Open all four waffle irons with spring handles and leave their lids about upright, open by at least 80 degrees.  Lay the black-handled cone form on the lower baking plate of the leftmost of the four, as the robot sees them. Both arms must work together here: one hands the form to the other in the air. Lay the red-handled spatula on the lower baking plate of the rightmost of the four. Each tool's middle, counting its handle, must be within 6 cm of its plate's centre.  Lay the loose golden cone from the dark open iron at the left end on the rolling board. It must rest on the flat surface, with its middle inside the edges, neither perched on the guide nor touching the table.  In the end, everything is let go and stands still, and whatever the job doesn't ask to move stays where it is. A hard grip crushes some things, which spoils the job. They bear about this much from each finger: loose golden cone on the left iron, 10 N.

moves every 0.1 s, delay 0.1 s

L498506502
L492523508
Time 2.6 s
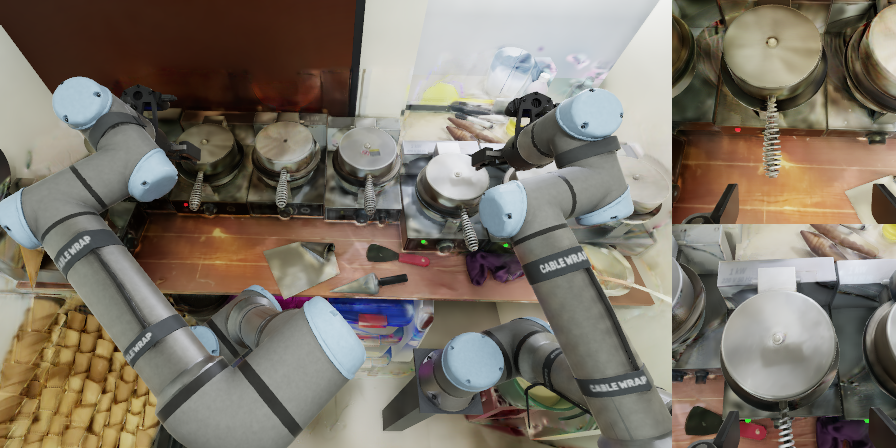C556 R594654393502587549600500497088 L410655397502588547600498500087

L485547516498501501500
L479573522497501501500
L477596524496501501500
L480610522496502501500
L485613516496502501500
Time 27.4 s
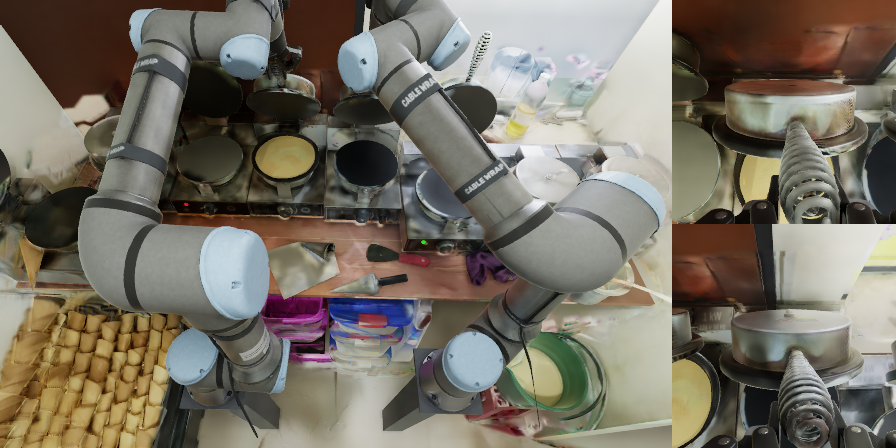C556 R528630448501590544600500498034 L466633452501590544600500498034

R503489524501500500490 L501487522
R502492519 L500490517
R502492519 L500491517
R502493520 L500491518
R502492521 L501490520
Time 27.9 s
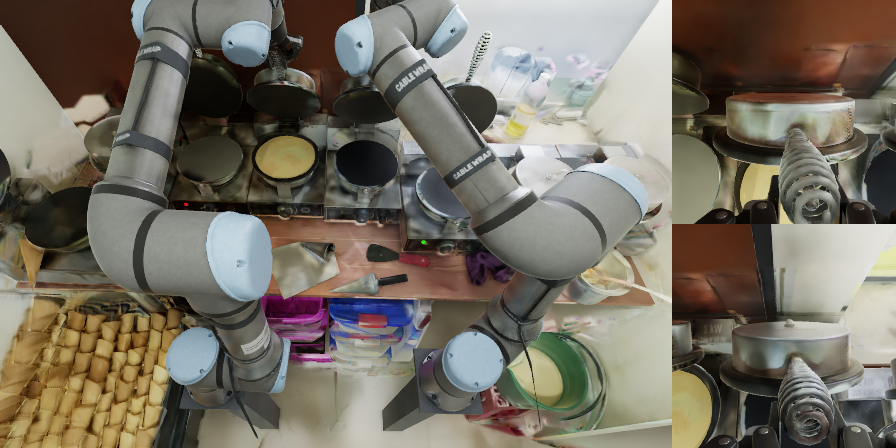C556 R528628454501589545600500498034 L466630458501589545600500498034

R502492523 L501490522
R503492524 L501490523
R503492525501500500490 L501490523
R503492525 L501490523
R503492525 L501490523501500500490
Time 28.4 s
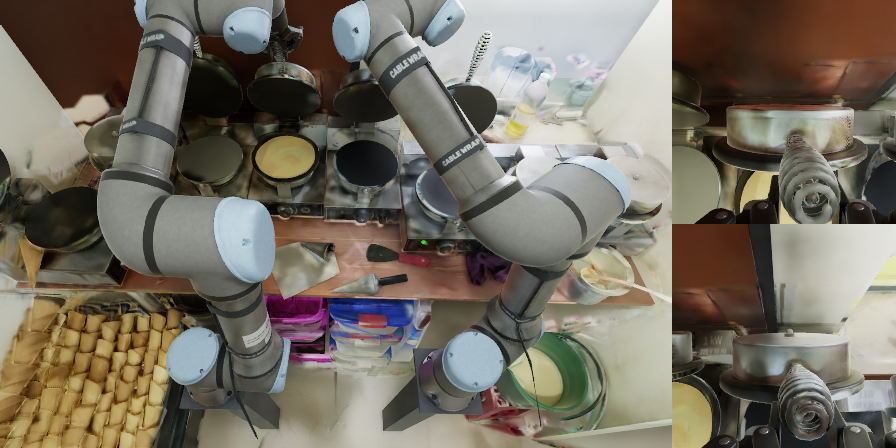C556 R528626461501589545600500498033 L467627465501589545600500498034

R502494520 L501492518
R502494520 L501493518
R502495520 L501493519
R502495522501500500490 L501493521
R503495524 L501493522502501500490
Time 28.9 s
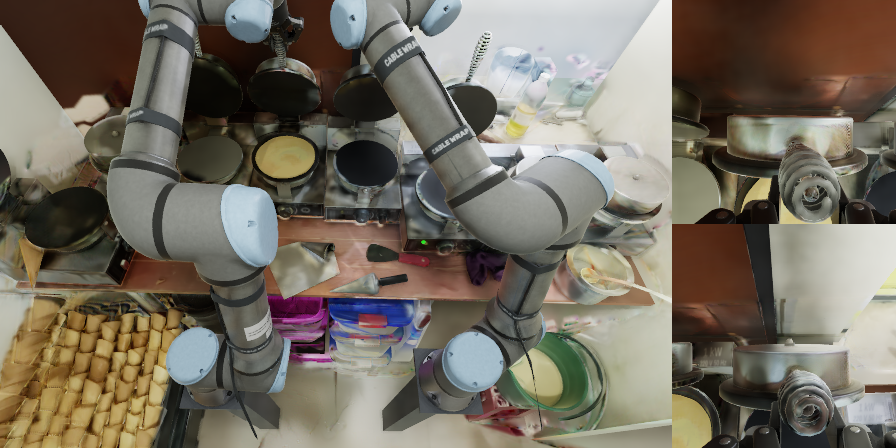C556 R528624467501589545600500498033 L467626470501589545600500498033

R503495525 L501493523
R503495526502500500490 L501493524
R503495526 L501493524
R503495526 L501493524
R502496520 L501494519
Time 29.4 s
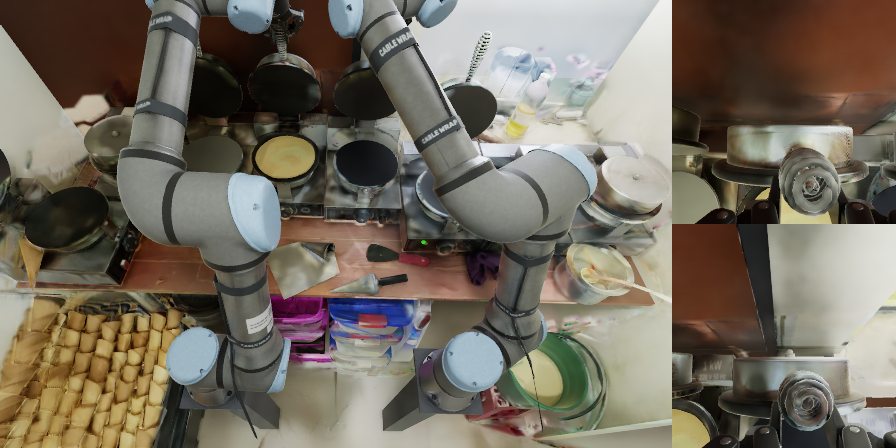C556 R529623473501589546600500498033 L467624477501589546600500498033

R502496520 L501495519
R502497520 L501495519
R502497522 L501495521
R503497524 L501495523502500500490
R503497525 L501496524
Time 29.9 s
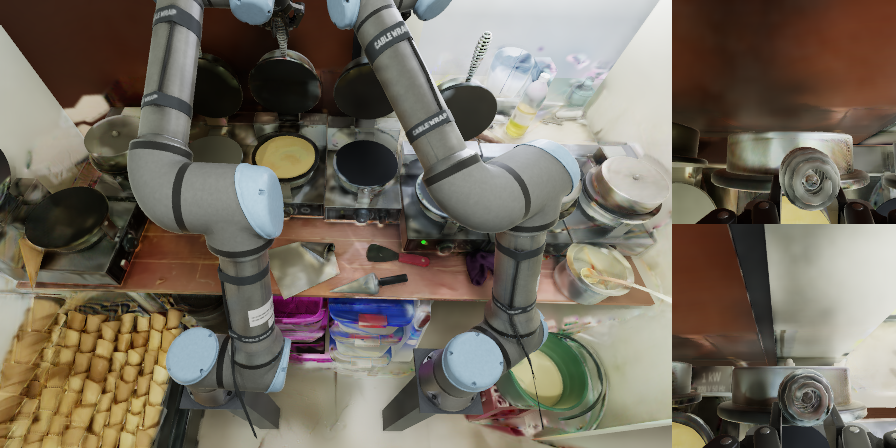C556 R529622480501588547600499498032 L467623483501589546600500497032

R503497526 L502496524
R503497526502500500490 L502496524
R503497526 L502496524
R502498520 L501496519
R502498519 L501496517
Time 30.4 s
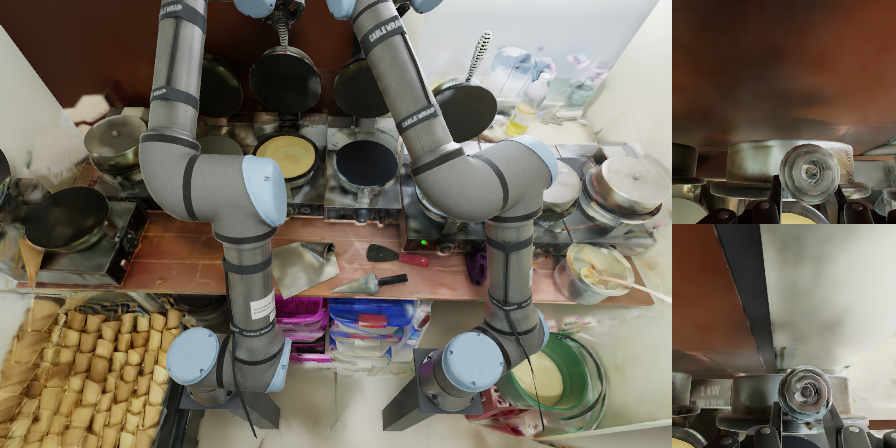C556 R529622487501588547600499498032 L467623491501588547600500498032

R502498518 L501496517
R502498516 L501496514
R502498514 L501496512
R502498510501500501530 L501496509502500499529
R502498507501500501530 L501496506502500499529
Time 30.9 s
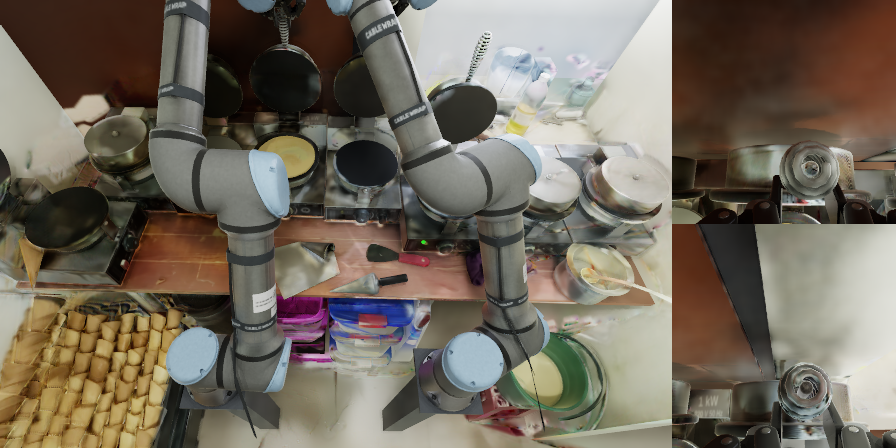C556 R529622492501588548600499498032 L467623495501588547600500498032

R501498505501501501530 L501496504502500499529
R501498503501501500530 L500496503501500500529
R500482488508500500524 L499480486508500500524
R499464473515500499511 L498462472515500499511
R498446458522500499485 L497446457522500499527
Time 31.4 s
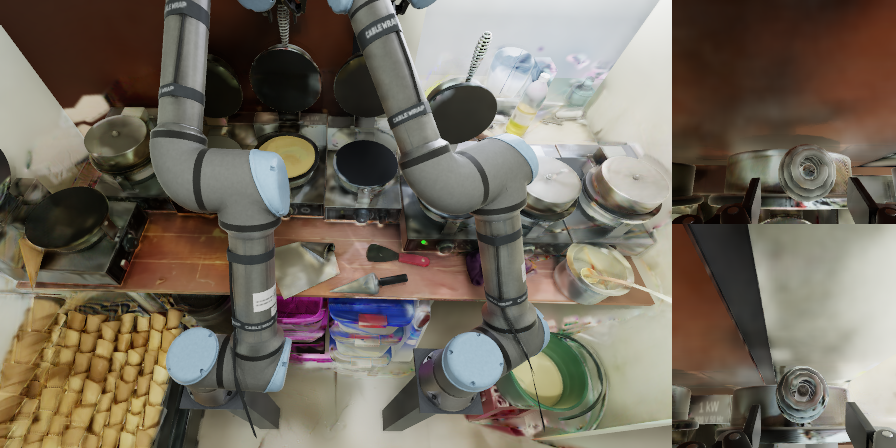C556 R529621492501587550600500498061 L467621495501587550600500498061

R498433447527500499485 L497433447527500499527
R499447456522500499482 L498447456522500499523
R500463467515500500480 L498463468515500499522
R501480480509500500492 L499479480509500500509
R500490489504500500500 L499490489504500500500
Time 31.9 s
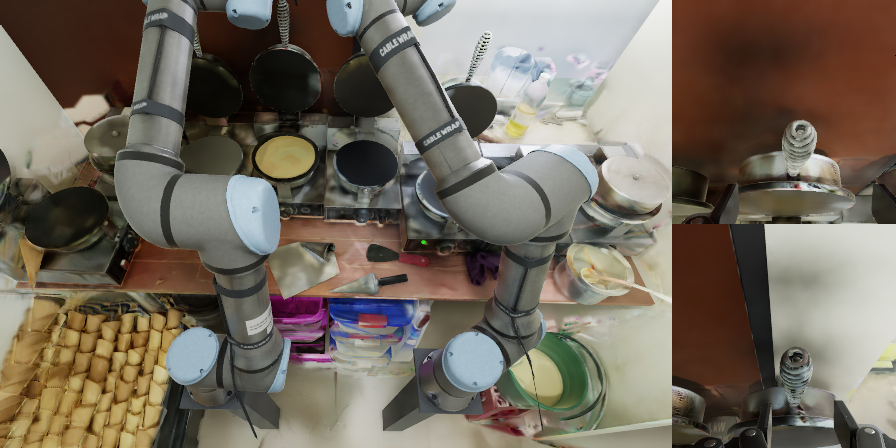C556 R529605481502574567600500498046 L467606483502574567600500498087

R500495494 L500495494
R500497496 L500498497
R500499498
hold
hold
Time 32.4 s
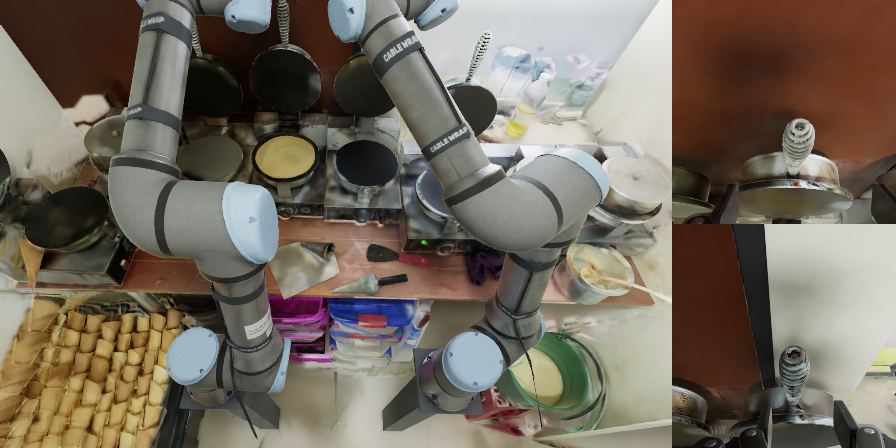C556 R529603479502572569600500498046 L467604481502572569600500498087

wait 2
L500501498
L500505491498503501500
L500510480497507502500
L500517466495512503500
L500525451493517504500
L501534436492522505500
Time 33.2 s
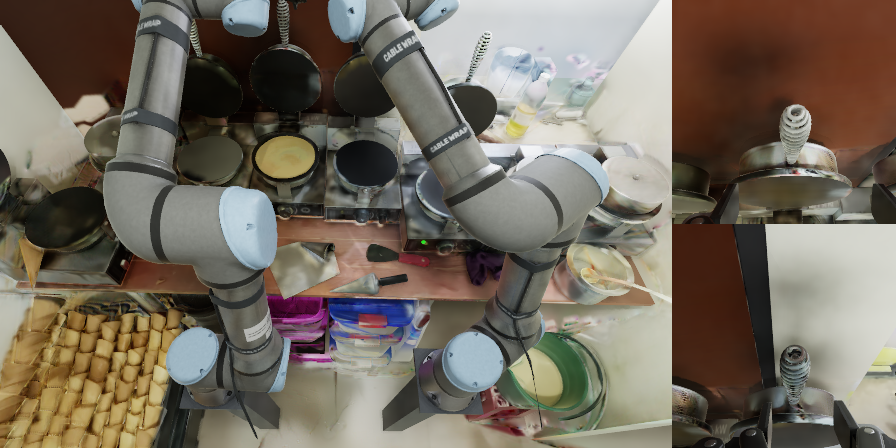C556 R529603479501572569600500498046 L467606476505574567600502491087

L503543421491526506500
L505551408491530505500
L508559397491533504500
L512567388492535503500
L511553412494527502500
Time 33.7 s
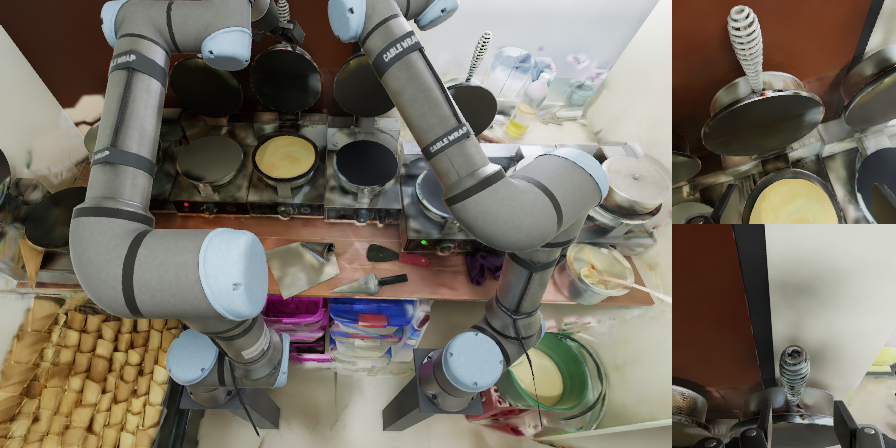C556 R529603479502572569600500498046 L469621450519581556592505461087

L514558408495528500500
L517564405496529499500
L521572396497531497500
L518559417498525497500
L521563416500525496500
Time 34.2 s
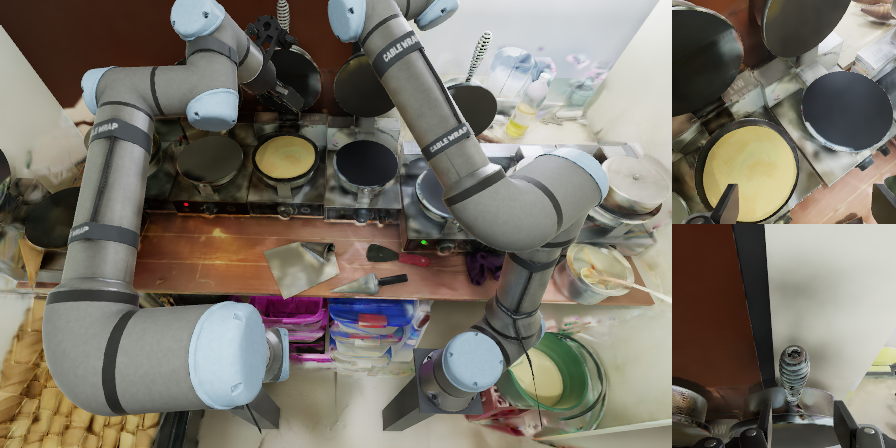C556 R529603479502572569600500498046 L474637424533583545578503437087

L523565417501524494500
L525570414502525493500
L527572415503524492500
L526569422504522492500
L524562433504519493500
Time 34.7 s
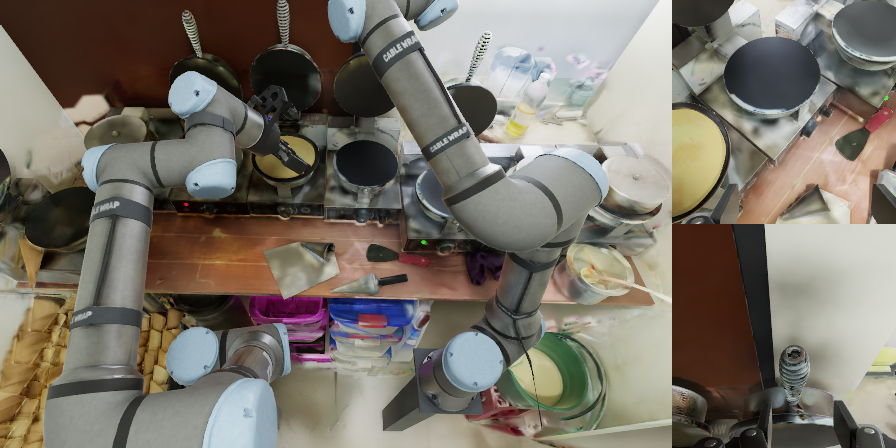C556 R529603479502572569600500498046 L483659396550580534557499418087

L520551447504515494500
L515538462503511495500
L509524476502507497500
L505514487501504498500
L503508494
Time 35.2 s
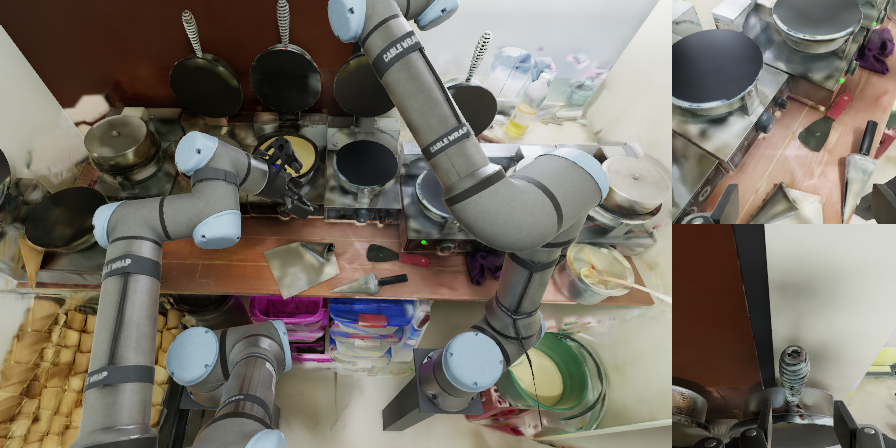C556 R529603479502572569600500498046 L488672383558576530546500411087

L501504497
L501502499
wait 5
R500502499
R500509497498497498500
R501519494496494496500
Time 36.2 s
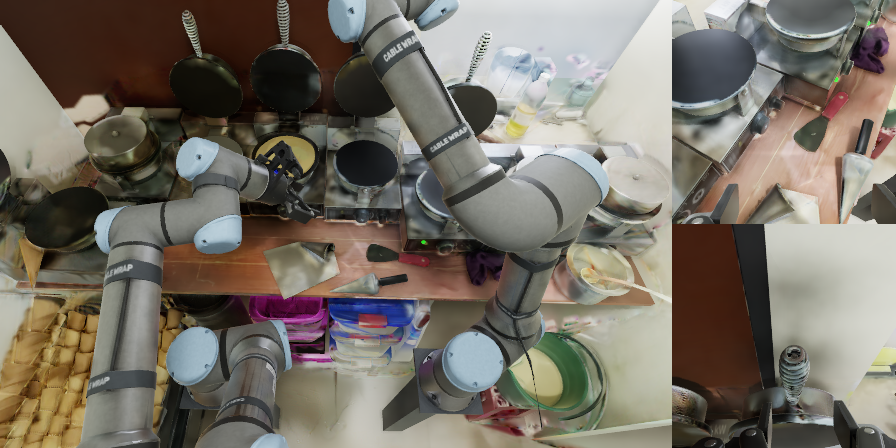C556 R529603479502572569600500498046 L489673382558576529545500411087

R502533490493489494500
R504547485490485492500
R506562479488480491500
R507575472485476489500
R509588464484472489500
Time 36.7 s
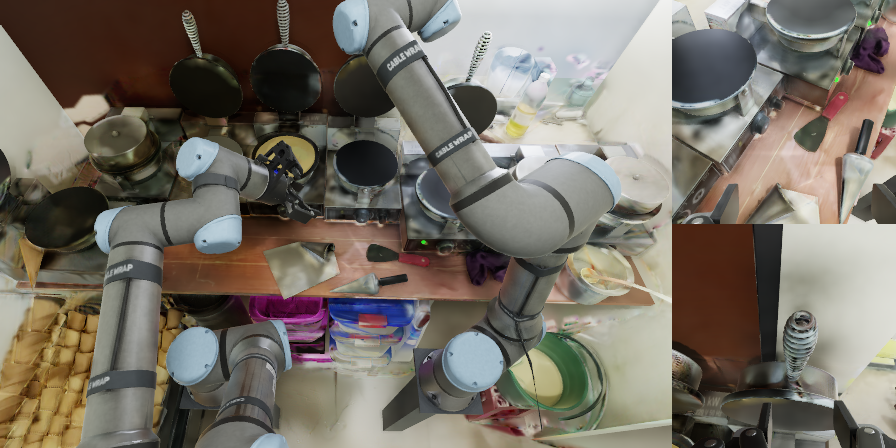C556 R530616474498578562599492513046 L489673382558576529545500411087

R512599455482468489500
R514608444481465489500
R517615434480462491500
R514589446485471493500
R516593438485469495500
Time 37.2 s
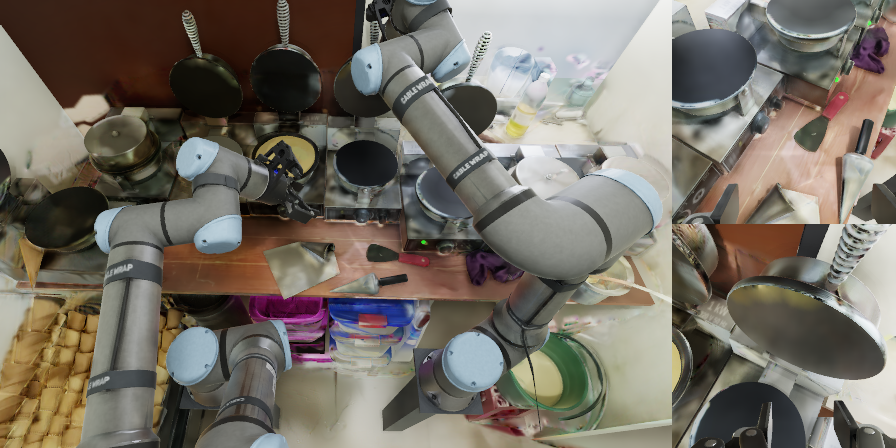C556 R533644461490588546589487544046 L489672382558576529545500411087

R517597429485467497500
R519608414484463499500
R516586429487470500500
R517589420487469502500
R517591411487468504500
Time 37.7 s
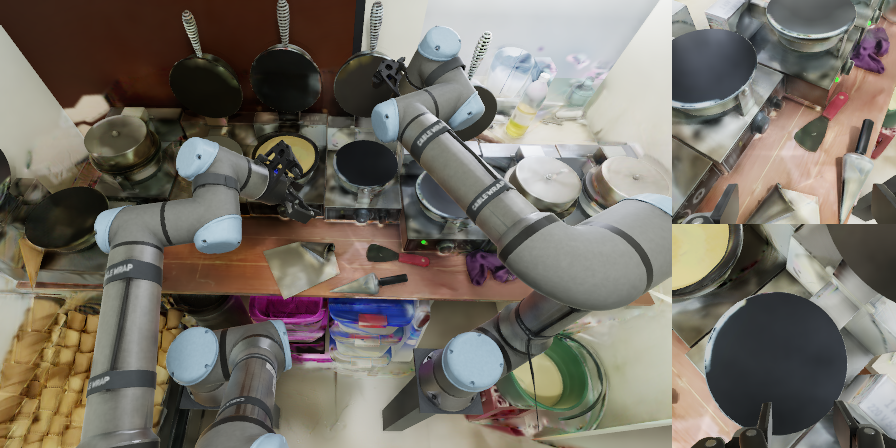C556 R539675438480595525566494575046 L489672382558576529545500411087

R514572428490475504500
R515577417490472506500
R515579408490471508500
R516584396490469511500
R513566416493476509500
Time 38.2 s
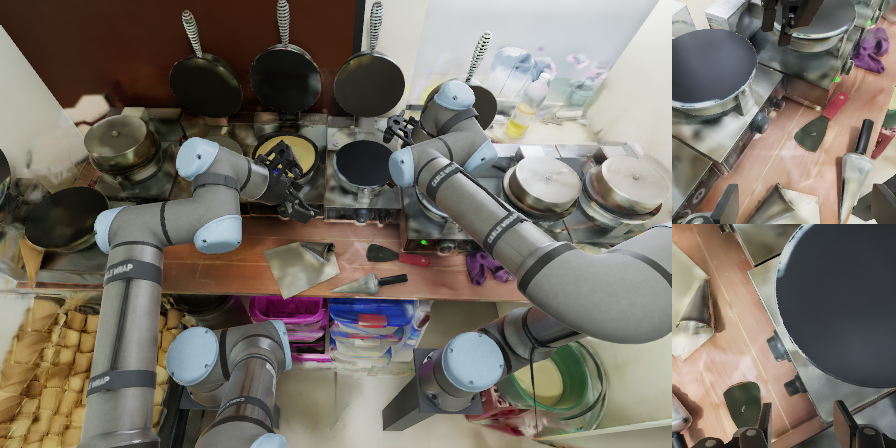C556 R544697416471596508543505590046 L489672382558576529545500411087

R512565413493476511500
R512562412494477512500
R511562407495477513500
R510559406496478514500
R509552412497480513500
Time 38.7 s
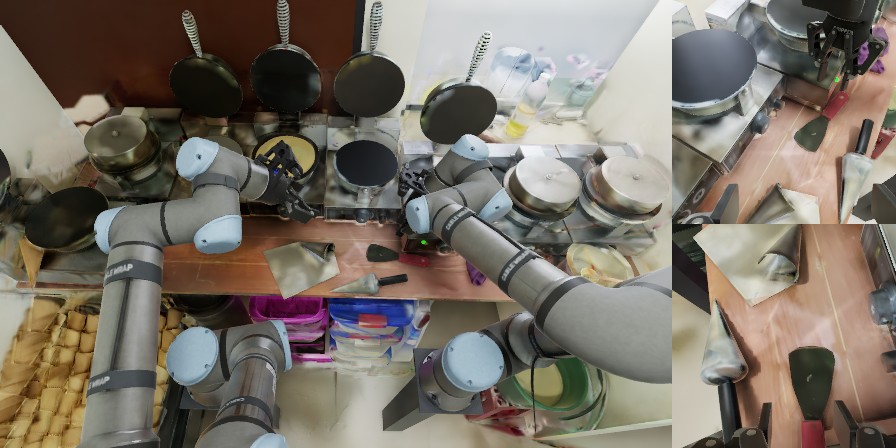C556 R549717388461592492517516597046 L489672382558576529545500411087

R507544423497483512500
R506535437498487510500
R504525454499491508500
R503516471499494505500
R502509483500497503500
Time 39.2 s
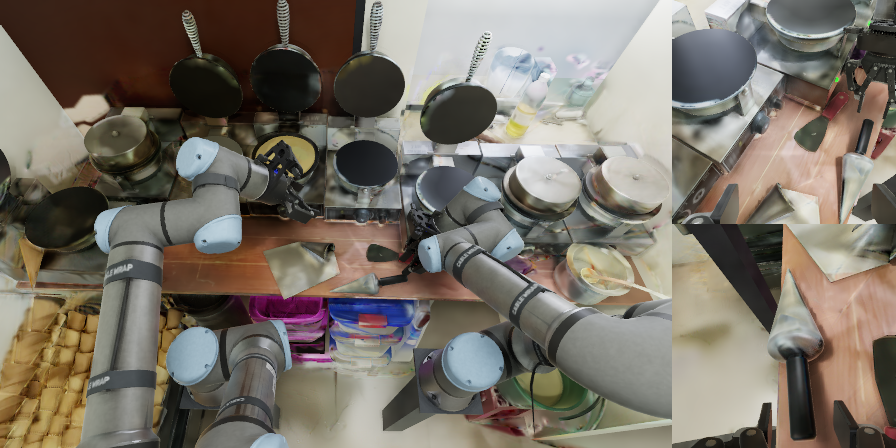C556 R551730367453586482498520598046 L489672382558576529545500411087

R501505492
R500502496
hold
hold
hold
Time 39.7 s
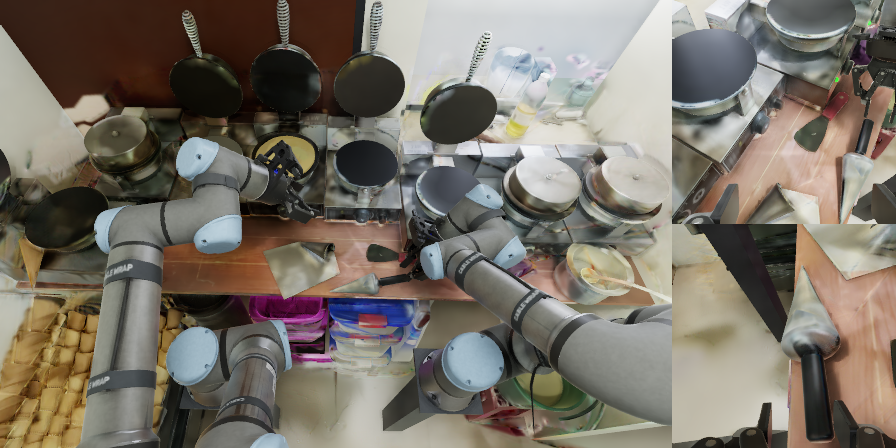C556 R551732363451585481496520598046 L489672382558576529545500411087

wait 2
R499506503
R499511505
R498516507
R497520508499499500500
R497522509
R497518507
R495518504
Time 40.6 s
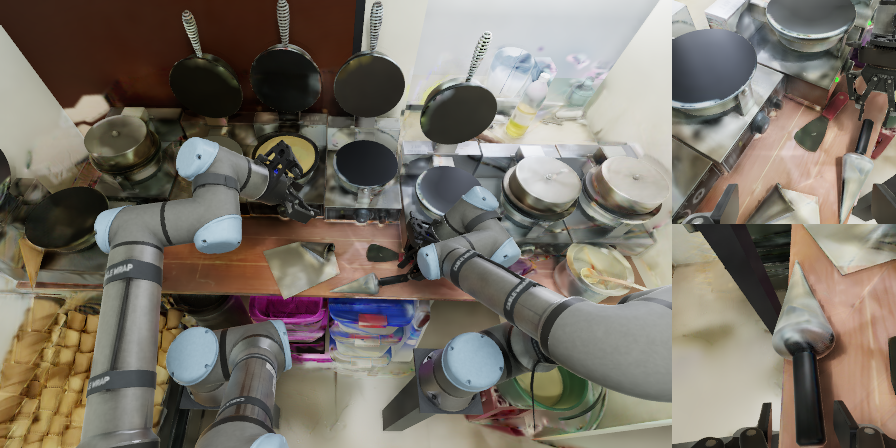C556 R551737366451585480495520598046 L489672382558576529545500411087

R493518501
R491519498
R489520497
R491517496
R491517496
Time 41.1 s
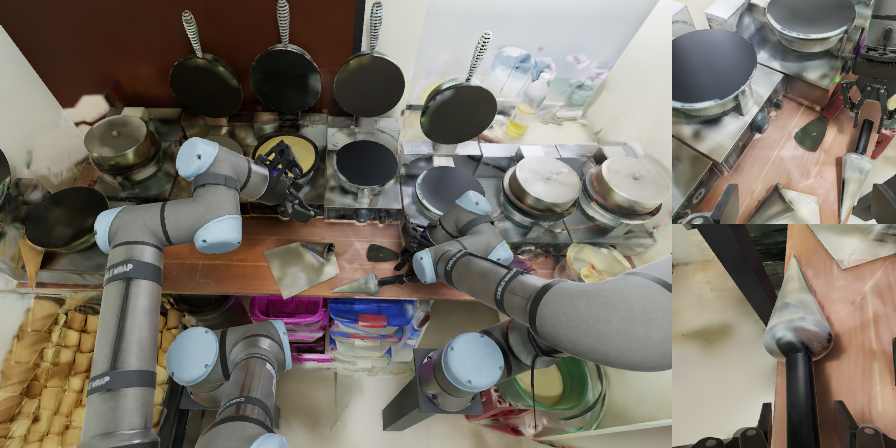C556 R548742366451585480495520598046 L489672382558576529545500411087

R491516496
R492514497
R493512498
R495508498500500500467
R497506499500500500467
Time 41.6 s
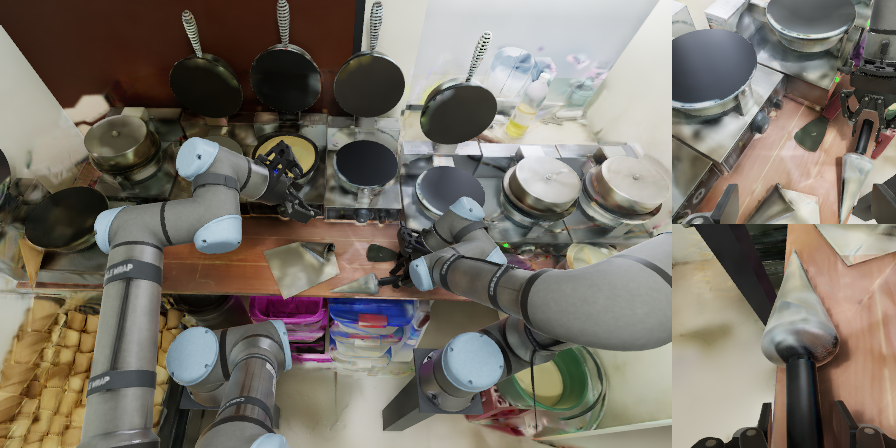C556 R546746365451585480495520598046 L489672382558576529545500411087

R498504499500500500467
R499502499
R500501500500500500480
R500501500500500500488
R500501500500500500488
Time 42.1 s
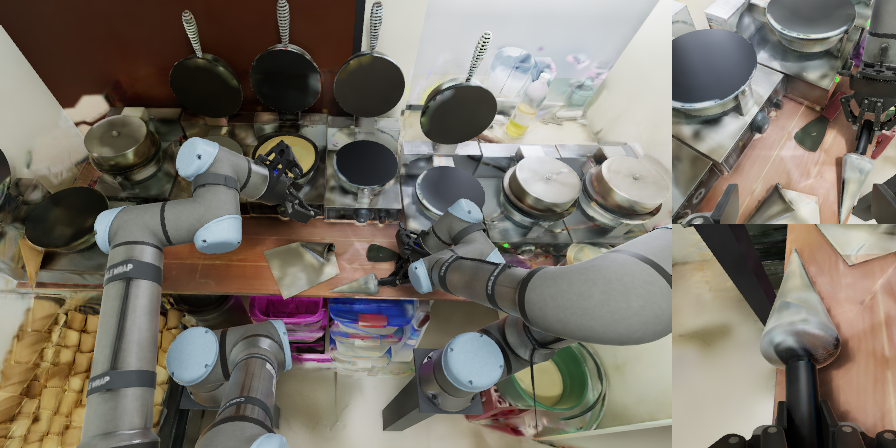C556 R545747364451585480495520598025 L489672382558576529545500411087

R500501500500500499488
R500492500
R500484500
R496468503
R492454507
R483442513500497501490
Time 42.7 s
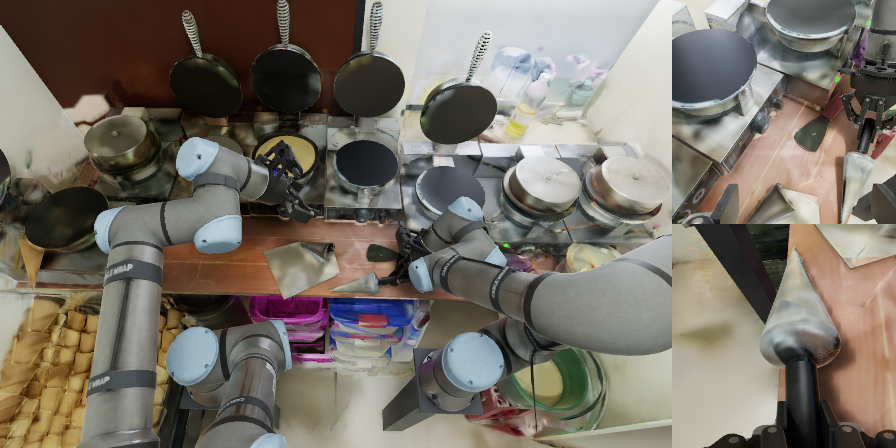C556 R545744364452585480495520598025 L489672382558576529545500411087

R474434519500494502490
R466430525499491503490
R460428528499489504490
R457427531499488504490
R466444524500490503490
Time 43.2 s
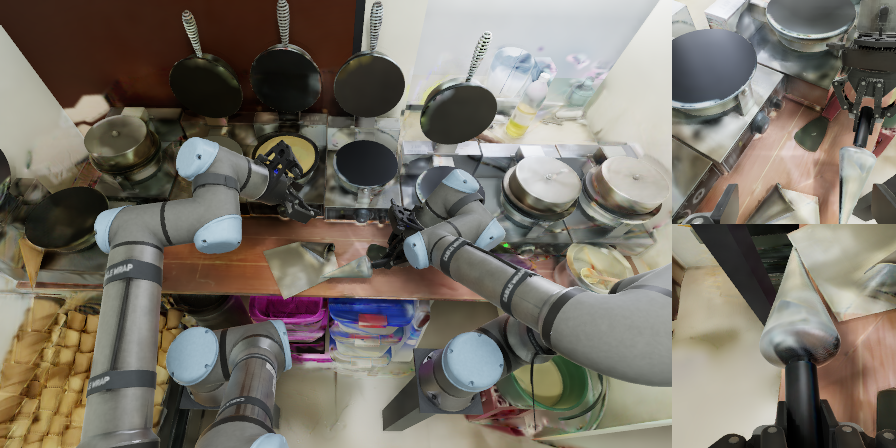C556 R536723371452584475487521597025 L489672382558576529545500411087

R465444524500490503490
R464443525500490503490
R460437528499489504490
R457432530499488504490
R455429532499487504490
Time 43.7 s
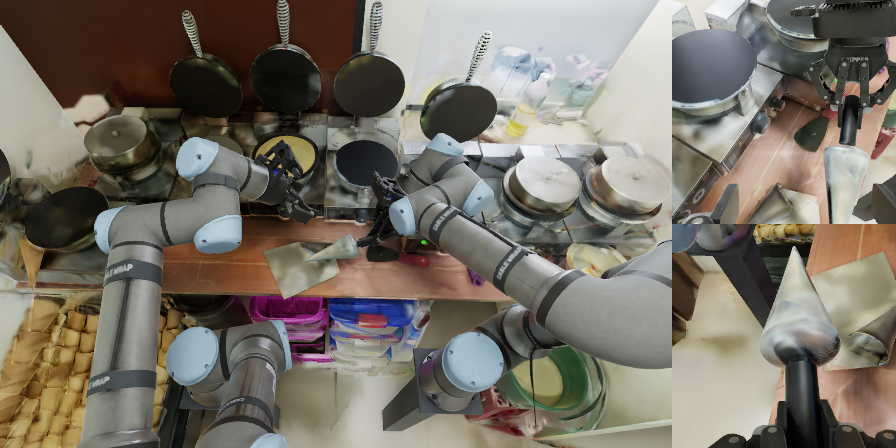C556 R526708378452582470477521595025 L489672382558576529545500411087

R454428532499487504490
R454428532499487504490
R458434529499488504490
R462440527500489503490
R473456519500492502490
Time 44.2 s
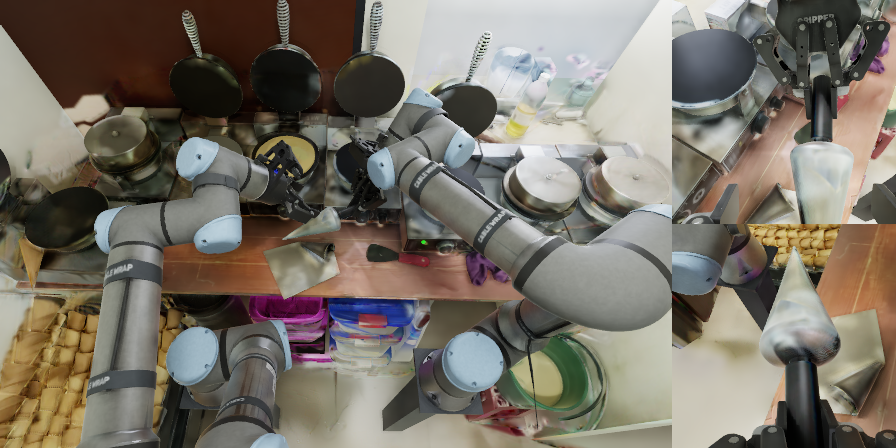C556 R512687387453580463464521591025 L489672382558576529545500411087

R482471512500495502490
R490483507500497501490
R495491503
R498495502
R499497501
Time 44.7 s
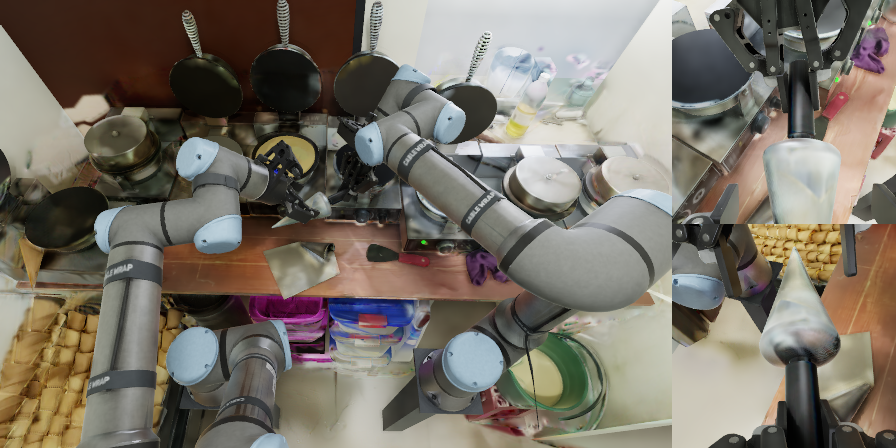C556 R507678390454579460459521589025 L489672382558576529545500411087

hold
hold
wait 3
L503504501
L505507502
L507510503500500501500
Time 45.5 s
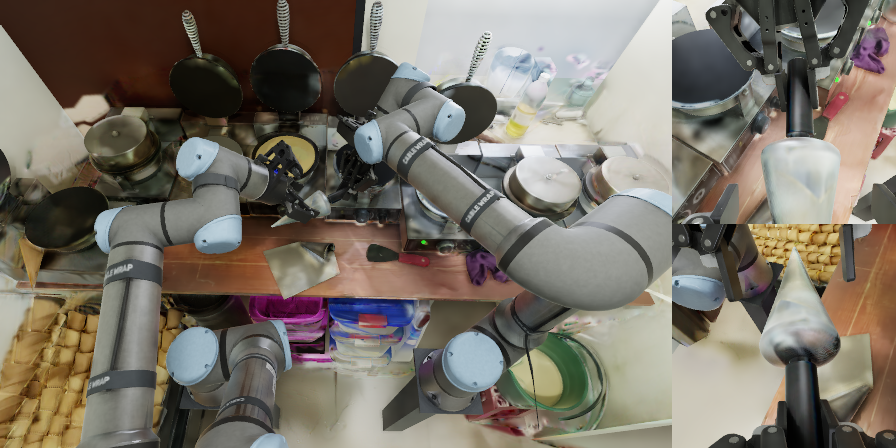C556 R506678391454579460458521589025 L489673382558576529545500411087

L508511504499501502500
L507509504
L507509504
L507509503
L507509503
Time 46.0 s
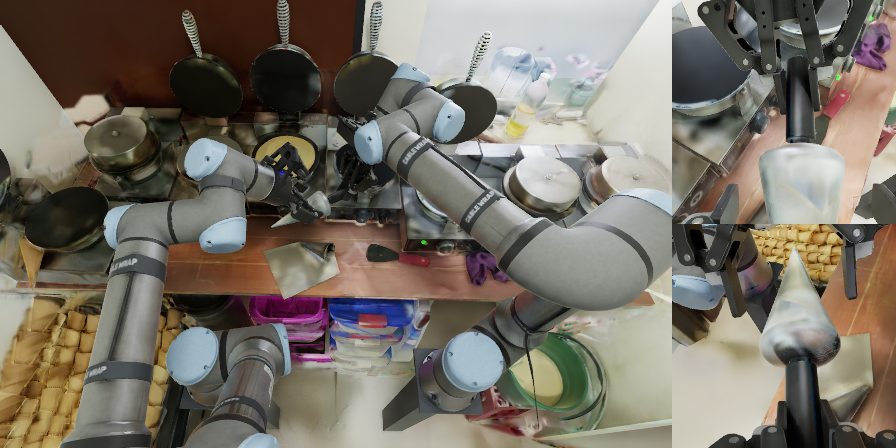C556 R506678390454579460458521589025 L491676383558577529544500410087

L506509503
L506508503499500501500
L505507503
L505507502
L504506502
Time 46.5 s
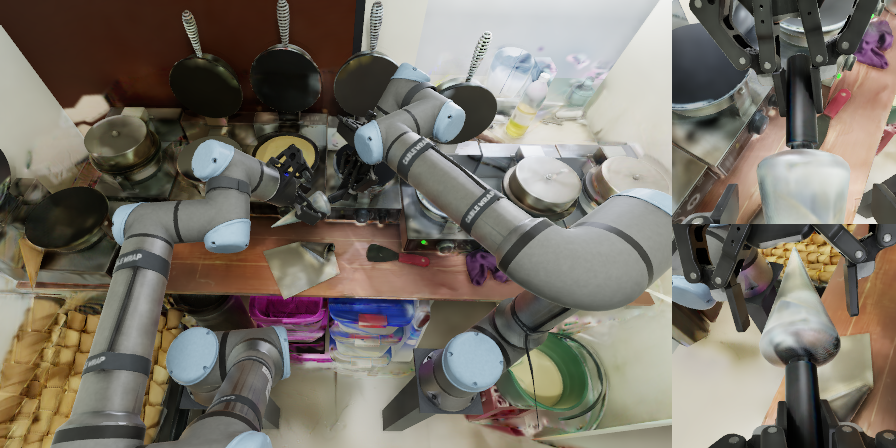C556 R506678390454579460458521589025 L493678384557577528544500410087

L504505502
L504505502
L503504502
L503504501
L503504501
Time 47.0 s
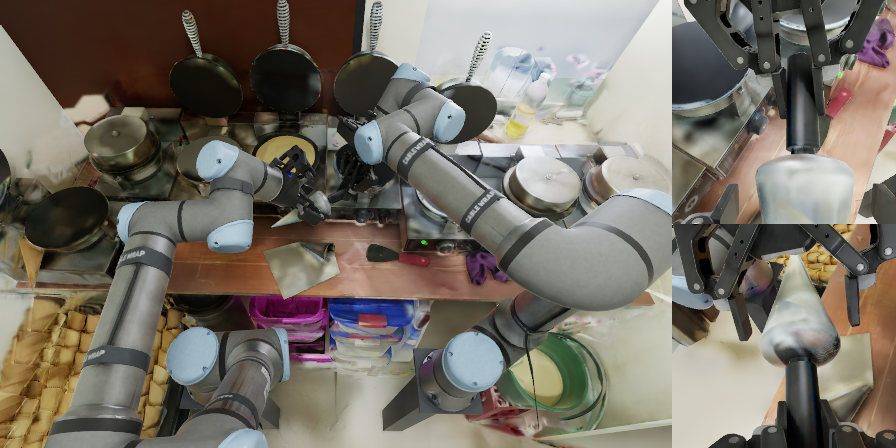C556 R506678390454579460458521589025 L494679385557577528544500410087

L503504501
L503504501
L503504501
L502503501
L502503501
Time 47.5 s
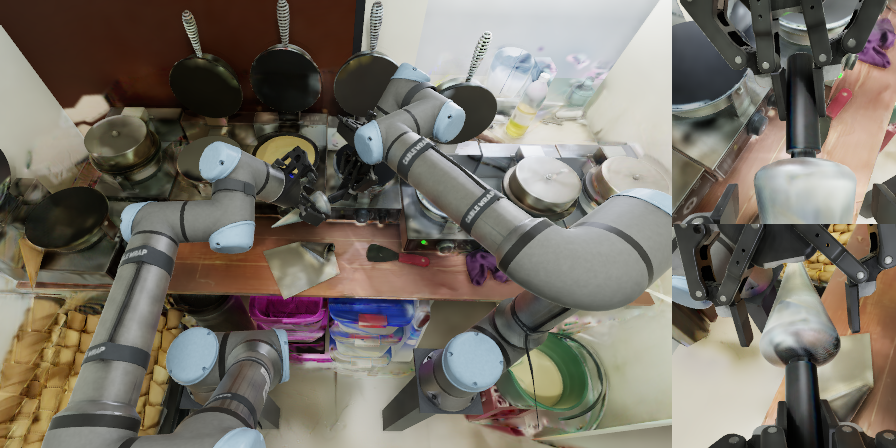C556 R506678390454579460458521589025 L495680385557577528544500410087

L502503501
L502503501
L502504501
L502503501
L502503501500500501467
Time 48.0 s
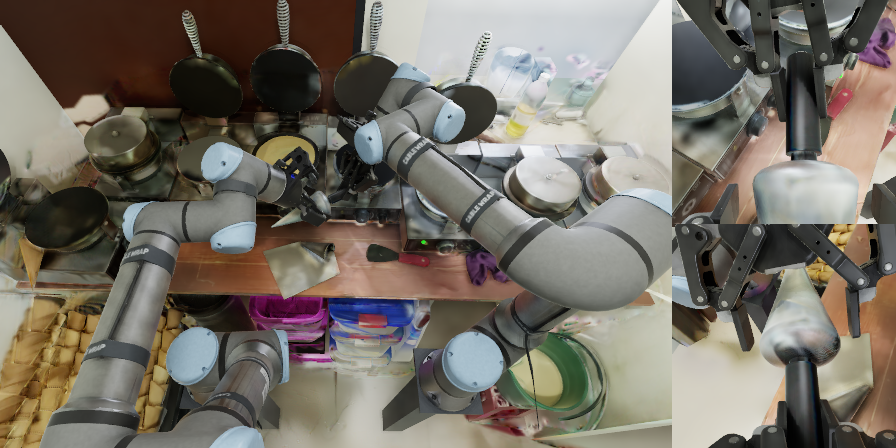C556 R506678390454579460458521589025 L495681385557577528544500410087

L501502501500500501467
L501502501500500500467
hold
L500501500500500500479
L500501500500500500489
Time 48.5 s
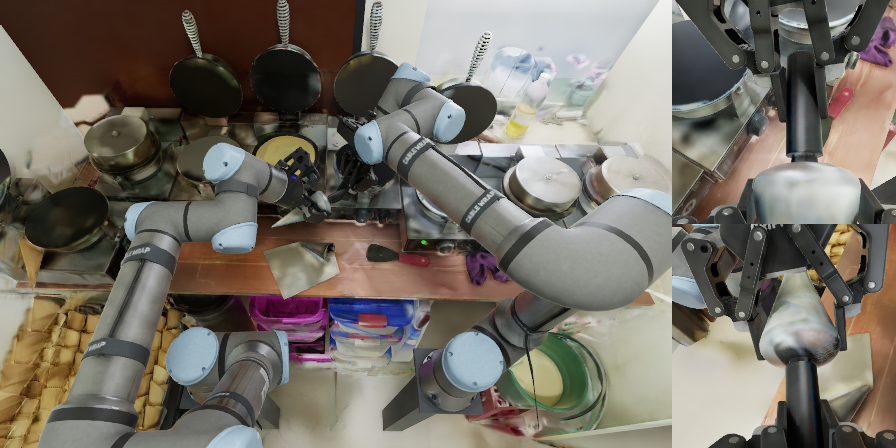C556 R506678390454579460458521589025 L495681386556578528544500410065

L500501500500500500489
L500501500500500500489
R500500500500500500527
R500499500500500500527
R500499500500500500527
R500499500500500500527
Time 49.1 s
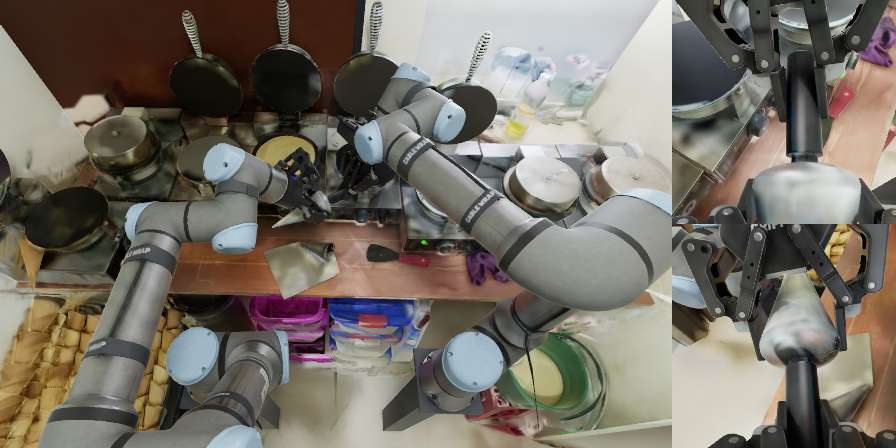C556 R507678391454579460458521589030 L496682386557578528544500410065

R503494502500500500519
R506488505500500500505
R514469512
R522452518
R520458516
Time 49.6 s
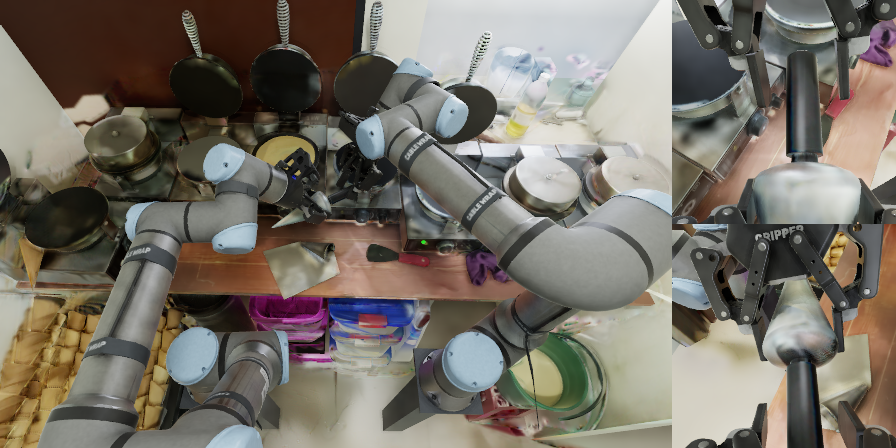C556 R508673392454579460458520589053 L496682386557578528544500410065

R515468512
R510482507
R505492504
R503497502
R501499501
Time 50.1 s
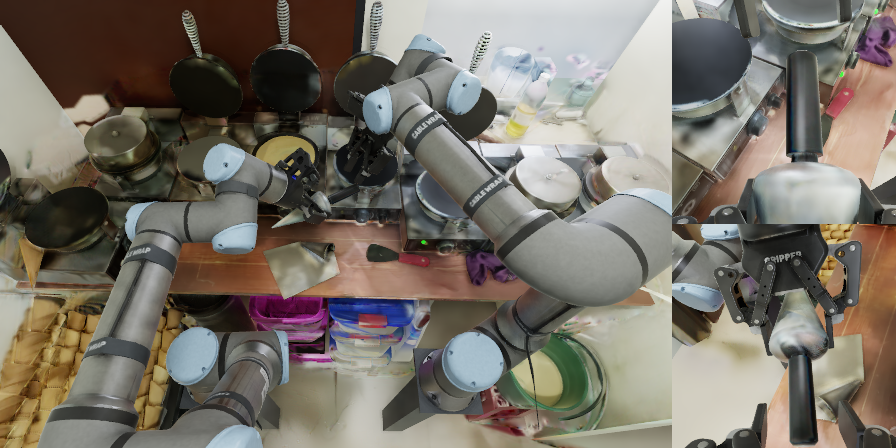C556 R512665395454579460458520589053 L496682386557578528544500410065

hold
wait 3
L498499506
L490498524
L476498551499499499490
L458499583499498498490
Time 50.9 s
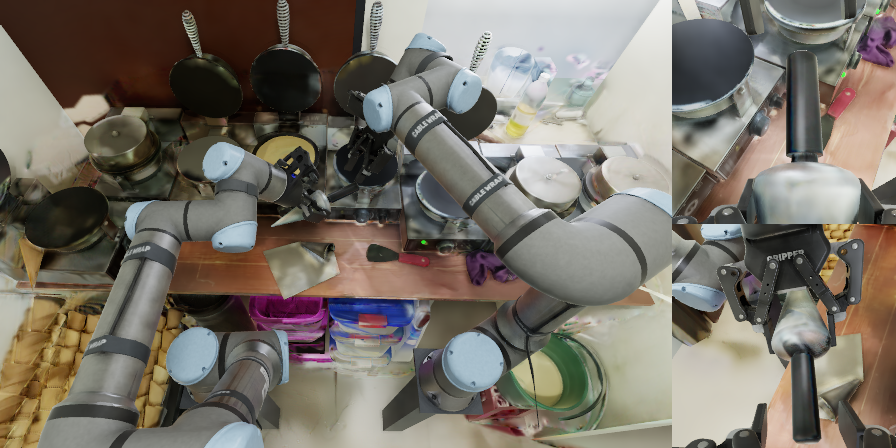C556 R512665395454579460458520589053 L495681388556578528544500410065

L435503612499497497490
L443504595500497497490
L423510610500496496490
L440510581500497497490
L416518597501496496490
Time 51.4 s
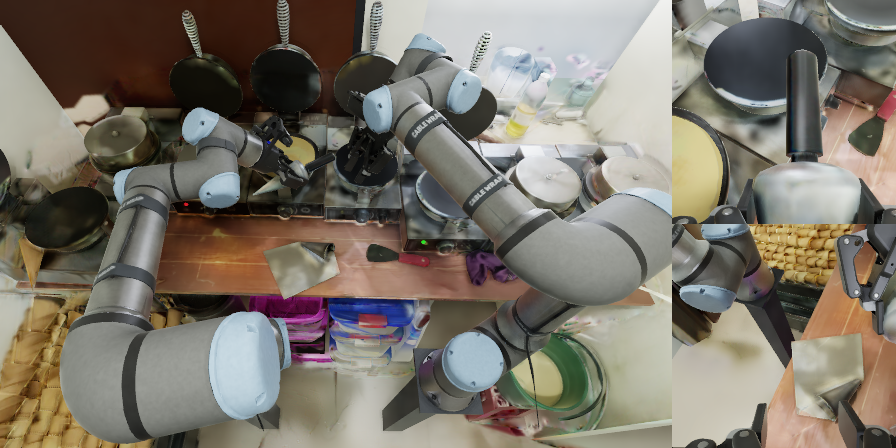C556 R512665395454579460458521589053 L478682415558576529547499412065

L391528608502495495490
L406525588502496496490
L385534593503495495490
L414527565502496496490
L398535567503495495490
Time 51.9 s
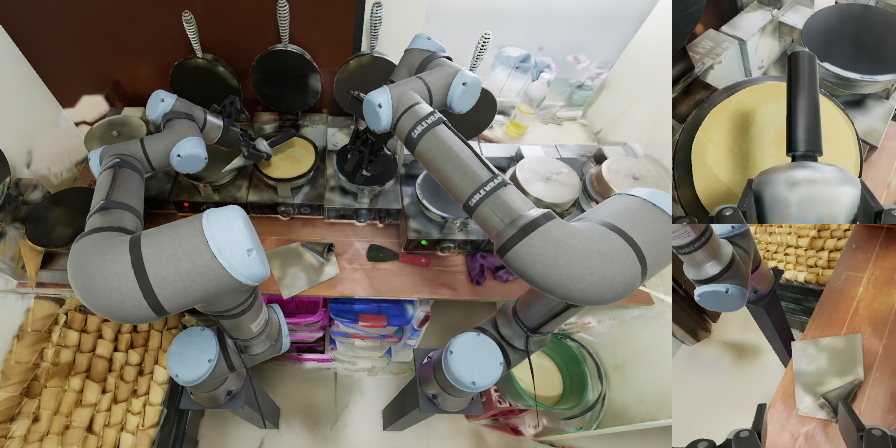C556 R512665395454579460458521589053 L449688443559573533551498414065

L390540563504495495490
L411533548503496496490
L414534542503496496490
L433527530503497497490
L453520520502498498490
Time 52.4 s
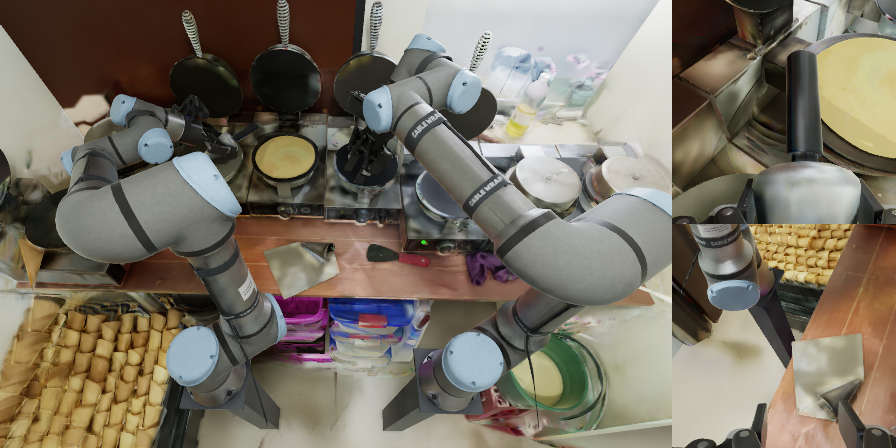C556 R512665395454579460458521589053 L418699460561569539555499416065

L470513512
L484507507
L492504503
L497502502
L499502501
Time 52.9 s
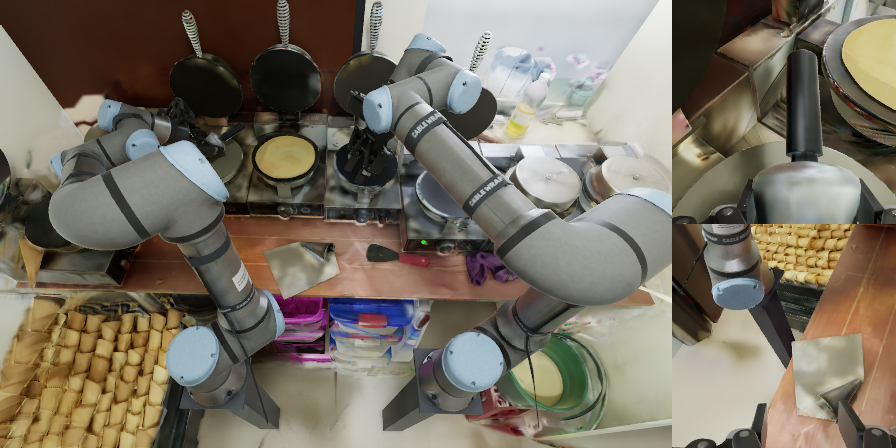C556 R512665395454579460458521589053 L411702463561568540556499417065

hold
hold
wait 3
R501507501500501498500
R504526502500503494500
R509554504501506487500
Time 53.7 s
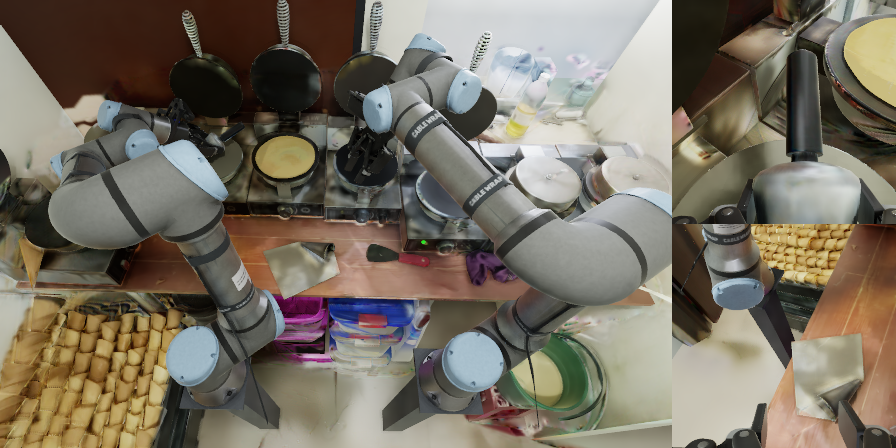C556 R512665395454579460459521589053 L411703463561568540556499417065

R515586504502510479500
R523615503504514472500
R532636501506519467500
R527610500506516474500
R535616497508519472500
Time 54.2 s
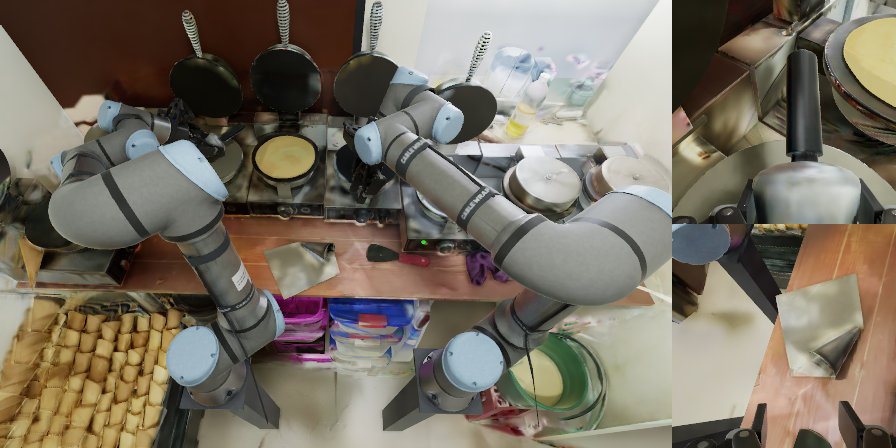C556 R517691397469589467474525593053 L411703463561568540556499417065

R542617494511522472500
R551622491515525471500
R543595492513520477500
R546588490514520479500
R546576489514519481500
